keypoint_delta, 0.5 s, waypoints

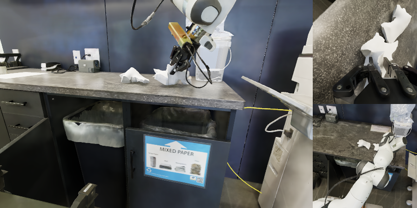R 72 67 729, -46 78 42, -32 -59 74, 30. Camera 151, 1 31 95, 100 -2 0

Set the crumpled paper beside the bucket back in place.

R511511511509521480480466532
